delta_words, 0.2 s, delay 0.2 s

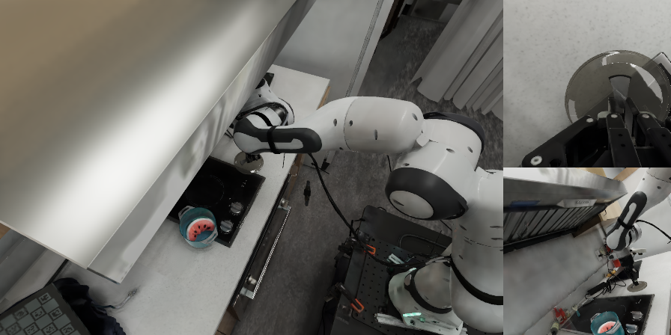R -9 798 587, -3 100 0, 39 1 -92, 11. Camera 1065, 0 83 56, 100 0 0

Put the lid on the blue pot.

R left 22 up 25 near 47 cw 11 tipright 2 close 11
